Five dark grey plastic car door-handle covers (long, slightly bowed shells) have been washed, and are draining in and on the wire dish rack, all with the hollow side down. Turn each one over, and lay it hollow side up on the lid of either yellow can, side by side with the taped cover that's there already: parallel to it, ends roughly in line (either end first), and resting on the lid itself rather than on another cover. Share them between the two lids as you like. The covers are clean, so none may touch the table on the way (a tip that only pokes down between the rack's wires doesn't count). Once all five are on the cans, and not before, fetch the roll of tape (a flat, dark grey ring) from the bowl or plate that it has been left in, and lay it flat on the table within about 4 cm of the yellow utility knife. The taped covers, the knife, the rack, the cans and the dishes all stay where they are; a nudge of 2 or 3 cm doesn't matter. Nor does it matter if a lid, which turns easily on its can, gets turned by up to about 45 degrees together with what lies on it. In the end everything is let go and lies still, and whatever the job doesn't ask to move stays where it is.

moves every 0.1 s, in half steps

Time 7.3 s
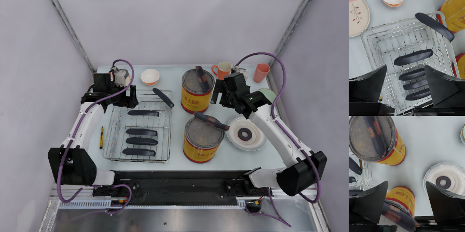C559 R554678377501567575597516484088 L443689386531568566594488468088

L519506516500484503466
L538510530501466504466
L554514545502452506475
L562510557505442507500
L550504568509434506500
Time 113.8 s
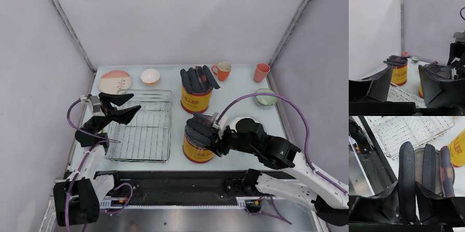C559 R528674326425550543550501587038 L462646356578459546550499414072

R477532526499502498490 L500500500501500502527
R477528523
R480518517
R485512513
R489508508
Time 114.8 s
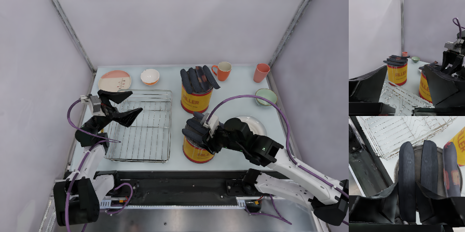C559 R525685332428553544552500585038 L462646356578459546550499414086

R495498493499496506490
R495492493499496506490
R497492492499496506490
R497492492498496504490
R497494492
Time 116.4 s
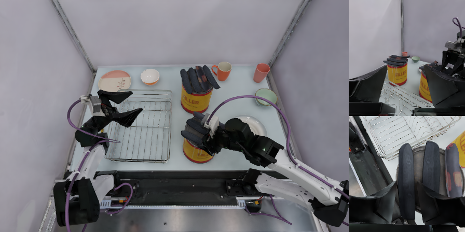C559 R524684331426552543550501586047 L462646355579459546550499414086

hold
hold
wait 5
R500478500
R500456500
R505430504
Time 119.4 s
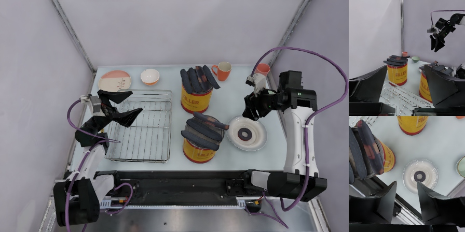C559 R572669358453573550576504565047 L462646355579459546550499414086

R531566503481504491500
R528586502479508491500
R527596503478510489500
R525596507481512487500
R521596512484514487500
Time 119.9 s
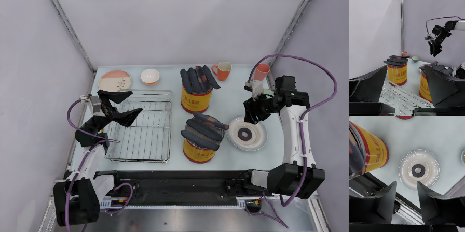C559 R578684359462581544580505559047 L462646355579459546550499414086

R520602511484516487500
R511578509486512490500
R510576510488512489500
R510580510488514489500
R509594506483514490500
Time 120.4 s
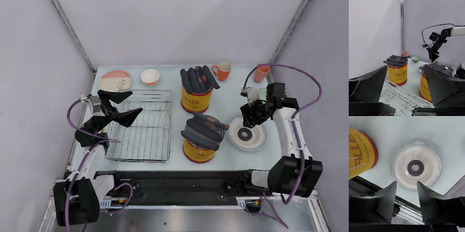C559 R582699360473587541586503551047 L462646355579459546550499414086

R507580503484512492500
R506568505487510492500
R505558504490510492500
R503556500491508494500
R500554497489506495500
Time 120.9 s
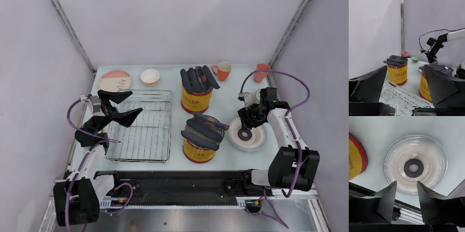C559 R584710362481590538590501544047 L462646355579459546550499414086

R499546496489504495500
R498540497490502497500
R495538493489502498500
R496536491489502498500
R495536489489502498500
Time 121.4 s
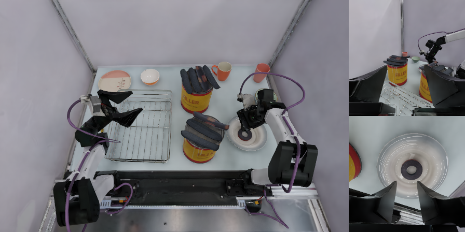C559 R586715363484592537591499541047 L462646355579459546550499414086

R494536487490502500500
R492532486490500500500
R491526487490498502500
R491520487491498501500
R490518485491498501500
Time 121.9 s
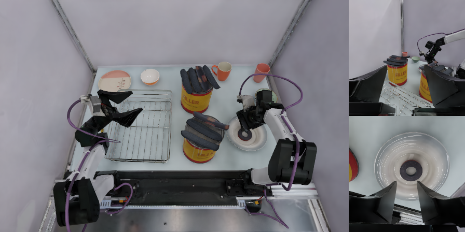C559 R586717363486592537592498540047 L462646355579459546550499414086

R490516485491496501500
R489516484491496501500
R491514484491496501500
R492512486492498503500
R496506491494500502500
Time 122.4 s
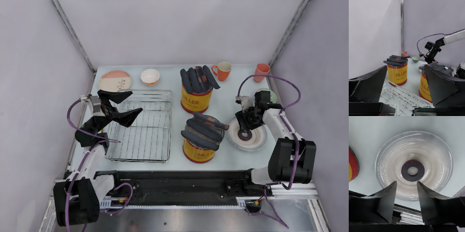C559 R585718363485593535591499541047 L462646355579459546550499414086

R497504492
R497502492
R498500494
R499500496
R499498498
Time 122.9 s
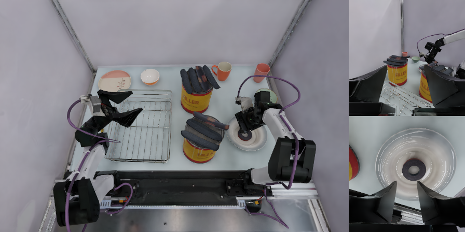C559 R585719361485593533591500541047 L462646355579459546550499414086

hold
hold
hold
hold
R497524502503500498487
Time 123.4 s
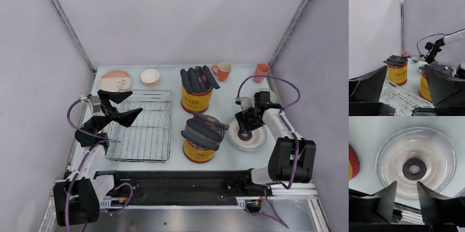C559 R585719361485593532591501540045 L462646355579459546550499414086

R495544503503500498487
R495548503505498497490
R499544513507500495500
R503534522511500495500
R504532524511502495500
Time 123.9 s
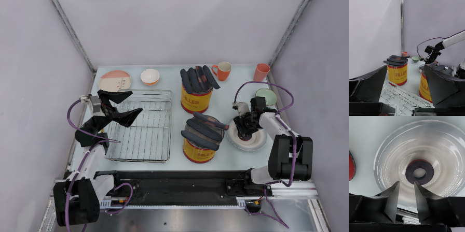C559 R583728359484594530591502541034 L462646355579459546550499414086

R507528520509502496500
R508524519509502496500
R508520519509500496500
R507520517508500494500
R509520516507500495500
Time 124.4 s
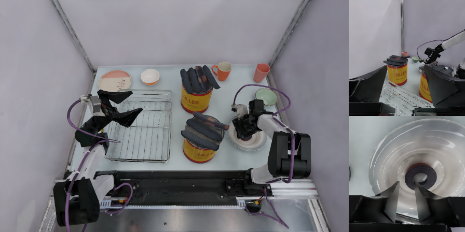C559 R583732360484594531591501541034 L462646355579459546550499414086

R509518516507500495500
R508516514507500495500
R508514511507500495500
R507508510507500495500
R507504510507500495500
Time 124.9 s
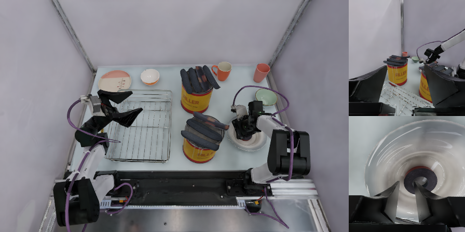C559 R583734360484593532591501541034 L462646355579459546550499414086

R507502510504500495500
R507502510504500495500
R507502510504500495500
R506500508505500497500
R505500507
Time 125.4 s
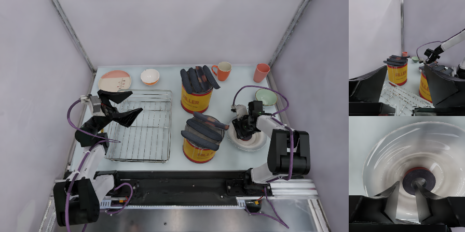C559 R584735361486593534591499541034 L462646355579459546550499414086

hold
hold
hold
hold
hold
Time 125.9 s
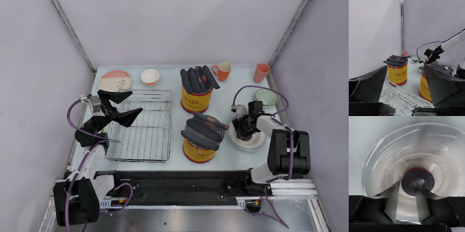C559 R584735362486593534591498541034 L462646355579459546550499414086

R500500497500500500475
R502498499500500500475
R500498500500500500481
R500498500500500500488
R500498500500500500488
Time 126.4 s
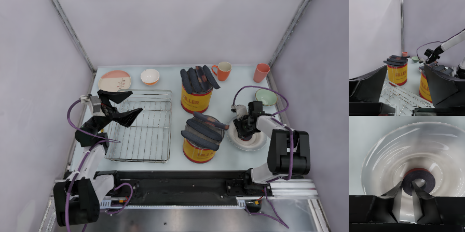C559 R584735361486593534591498541021 L462646355579459546550499414086

R500498500500500500488
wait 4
R500468500 L503502500
R497438500500502503490 L506502501
R497410500501502504490 L507502503
R499412508503502505490 L507500503
R494412502504504512490 L508500501
R489418491498506518490 L510498500
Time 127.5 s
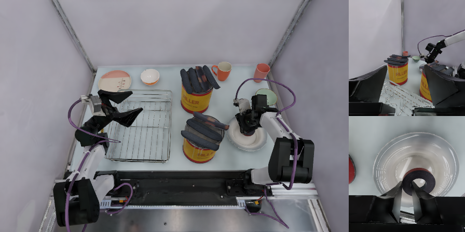C559 R584723363486592537591497541021 L462647356579460547551499414086

R483406490498506526490 L513498501
R485418496502506523490 L510498503
R479414498502506528490 L508498504
R474416491501508533490 L508496504
R471402493502510538490 L510496503
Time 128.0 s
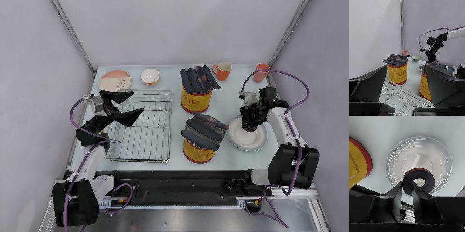C559 R583710362478590538592507539021 L464647356579460546550500414086

R475416496505510531490 L510496503
R469412495504508534490 L510494503
R468410493504508537490 L510494503
R468396496505510543490 L510494503
R472414498505508535490 L508494501
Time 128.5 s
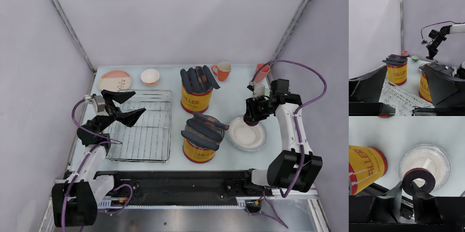C559 R581695363466584543592519534021 L465647356579460546550499414086

R468414496505508538490 L508494501
R464410494503508539490 L510492503
R462394498505508545490 L511494502
R468412500504508537490 L508494501
R460420506502506540490 L508494501
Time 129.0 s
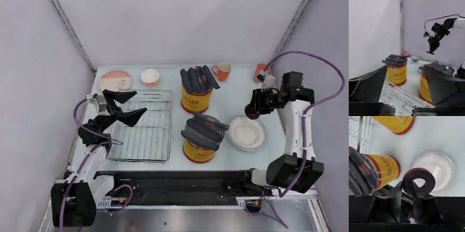C559 R577678364455574550589534530021 L466647357579460546550499414086

R450426513498504543490 L511492502
R448422520499504544490 L511492502
R438422534501504546490 L511492502
R426430540500502549490 L510492503
R420436546499500547490 L511494502
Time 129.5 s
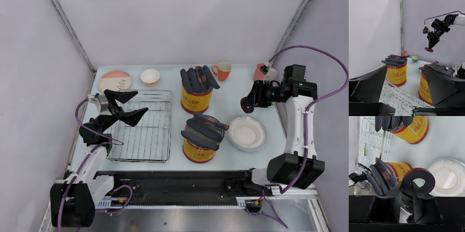C559 R569668367443564552582551526021 L467648357579460547550499414086

R415442557499498547490 L513492501
R416442564499496544490 L511492502
R410444566501494543490 L511492502
R430450554503496535490 L508492501
R427450549503494535490 L508492501
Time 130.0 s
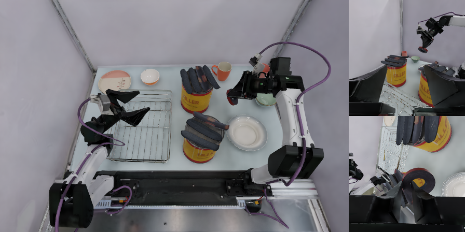C559 R556664375431554548570568524021 L469648357579460547550499414086

R423448547501494536490 L508492501
R410446549500490539490 L510492500
R424452541501490533490 L510492500
R425448536500490534490 L510492500
R420446529498488536490 L510492500
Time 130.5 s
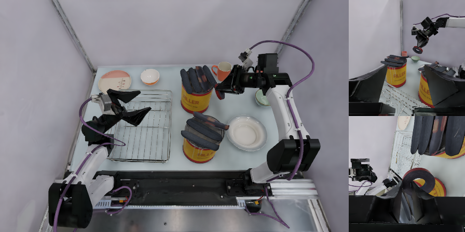C559 R543661381422544544558578523021 L470648358579460547551499414086

R404442526496484537490 L513492501
R422450521497484531490 L510492500
R421450516496484532490 L510492500
R420446512494484533490 L508492501
R407442507493480535490 L513494501
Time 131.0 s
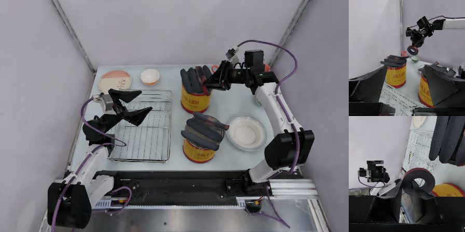C559 R528657383413534536543588521021 L471648358579460547551499414086

R397446496490474534490 L513494501
R398448491487474534490 L513494501
R404446489487474534490 L511494502
R406442481487474534490 L510494503
R408442474486472532490 L507492503
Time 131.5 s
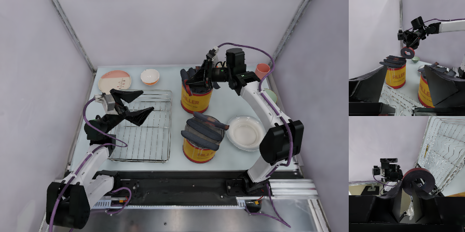C559 R509654380405523520526595514021 L472648358579460547551499414086

R413446470486472529490 L506494501
R416450464485470528490 L506494501
R419454461484470526490 L506496501
R426456461484470523490 L506496501
R448460471491476519490 L503496500
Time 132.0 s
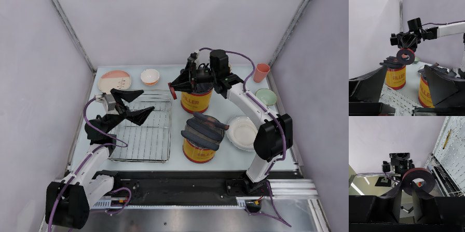C559 R493650373401513503513599504021 L473647358579459547551500414086

R457464474492480516490
R465464478494482516490
R465464478496484515490
R465470478498484514490
R470476482498486511490
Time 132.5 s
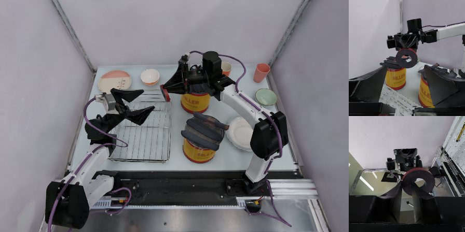C559 R487648369400507494507600499021 L473647358578459547551499414086

R475478486500488510490
R479480488499488508490
R480480489499488508490
R479480488499488508490
R480480489501490509490
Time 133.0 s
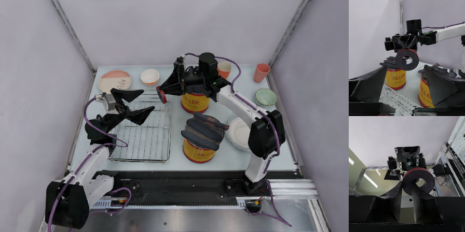C559 R484647367401505490505600495021 L473647358578459547551499414086

R485478493503492508490
R490480497505494507490
R494482499505494507490
R494484499506496505490
R494484499506496505490
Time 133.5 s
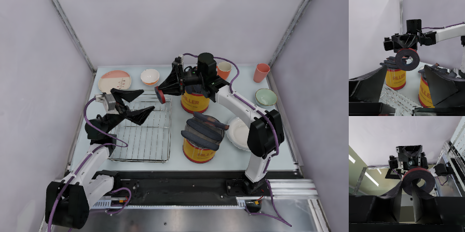C559 R483646366401503488504600495021 L473647358578459547551499414086

R494486499505496504490
R496490498503496505490
R499496498
hold
R500504500
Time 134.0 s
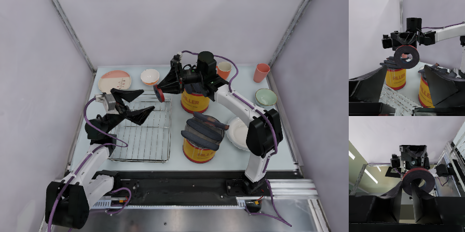C559 R482644366401501486501600498021 L473647358578459547551499414086

R500506500
R498508501
R500508503
R498508501
R498508501
R500508503
R500508503
R501508502
R501506502
R500504500
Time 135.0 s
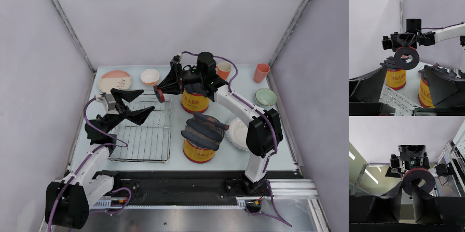C559 R482645366401501486502600497021 L473647358578459547551499414086

hold
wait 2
L511500505
L520500511
L529500517
L528504526
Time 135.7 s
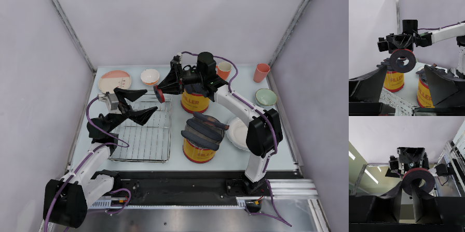C559 R482645366401501486502600497021 L477646357580459543548500412086

L514506527497494500500
L511504526497492500500
L508502526499492498500
L514502524500494500500
L508504521
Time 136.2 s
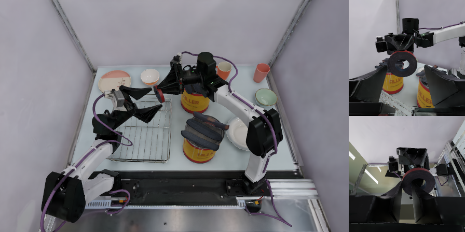C559 R482645366401501486502600497021 L481647360580460544548499412086

L507504520500494500500
L507500520502494499500
L511502519502494499500
L512502521502494499500
L504500517502494499500
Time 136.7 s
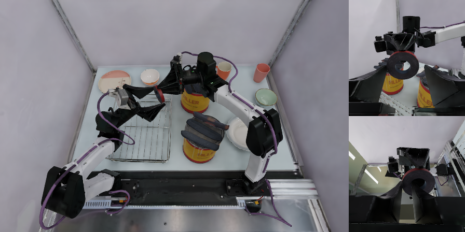C559 R482645366401501486502600497021 L483647362581460544548499412086

L499496513502494499500
L495496511502494499500
L495498511502494499500
L497500510502494499500
L497500510
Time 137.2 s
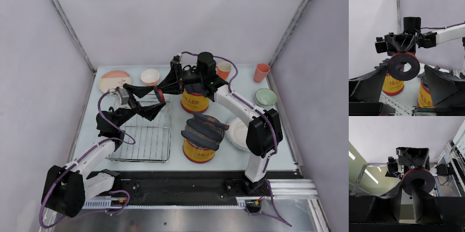C559 R482645366401501486502600496021 L484647362580460545549499413086

L497500507
L499502506
hold
hold
hold
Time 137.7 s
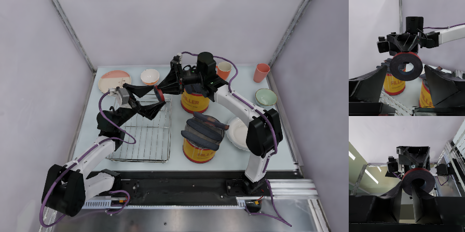C559 R482645366401501486502600496021 L483647364579460547551499414086

hold
hold
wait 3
L499500498500500500469
L499500498500500500469
L499500498500500500477
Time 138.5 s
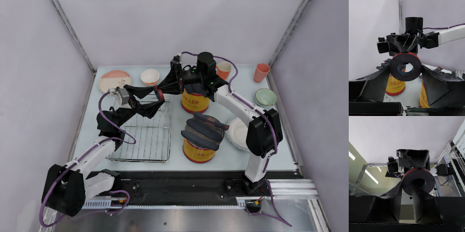C559 R482645366401501486502600496021 L483647363579459546550499414071

L499500498500500500485
L499500498500500500485
L499500498500500500485
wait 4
R500500500502500499514
R500500500500500500510
R500498500500500500509
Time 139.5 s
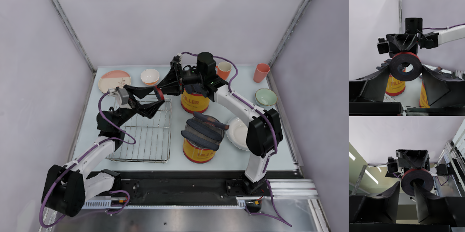C559 R482645366401501486502600496032 L483647363579459546550500414071

hold
L501504502
L501506502
R512498506 L472508498496498501490
R522498514 L442510494492494503490
R526498516 L435510492491494504490
R534498520 L433516513485490506490
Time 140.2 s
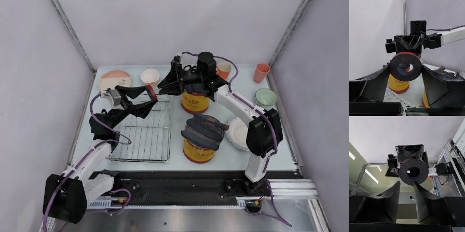C559 R483645366401501486502600496031 L475644363576458550555502417071

R539498524 L444530535474490508490
R535498519 L458542544469492507490
R534498517 L458538562466486507490
R534498517 L463526570469484507490
R534498517 L461518576470482509490
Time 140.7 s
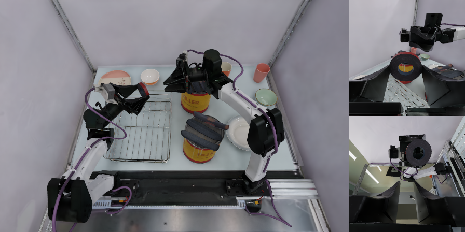C559 R488645370401501486502600496031 L467649371572469562563492423071

R535498519 L455522585471476511490
R537498521 L450526589469474512490
R537498521 L448528590471470511490
R526498516 L441530590469468512490
R517498510 L437534588468468513490
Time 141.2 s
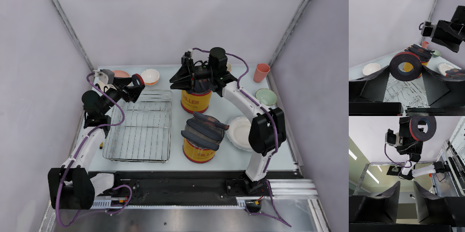C559 R494645372401501487502600496031 L459653386564485575574484434071

R510498508 L439530577470470513490
R507498507 L433536572469470515490
R507498507 L428542565465470517490
R506498508 L434538556469474515490
R506498508 L428544548467474516490
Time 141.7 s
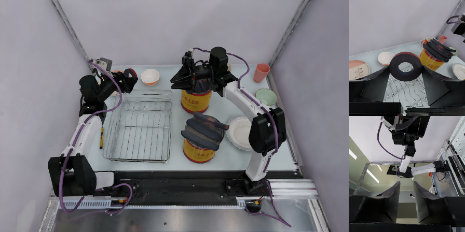C559 R494645372401501486502600496031 L449659399551504586585479451071

R502498506 L423550540465476517490
R502500506 L431544531470480516490
R500504507 L426546530468480517490
R499506506 L425550526464480518490
R498504504 L433542523470482516490
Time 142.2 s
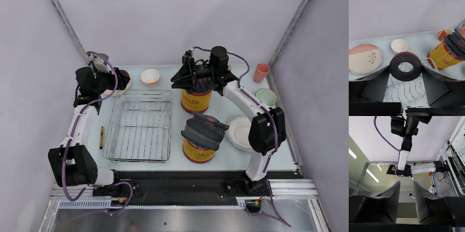C559 R495644373401501486501600497031 L438666404539523589592479465071

L426546520465482517490
L423552515464480518490
L433540513469484515490
L426544506465484517490
L423548495458486517490
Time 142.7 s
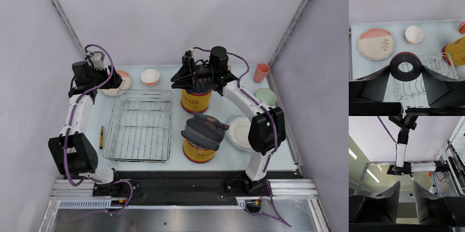C559 R494645373401501486502600496031 L424675408524546586597483481071

L436534496468490513490
L431540482462490515490
L430548466456490514490
L444536469465494513490
L436538462462494512490
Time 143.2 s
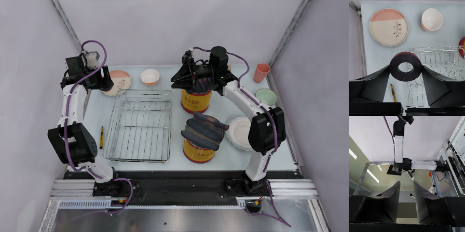C559 R494645373401501486502600496031 L412682406514565575599489492071

L436544450456496511490
L445532460462496509490
L440538457458496510490
L439546448454496511490
L450536457461498508490
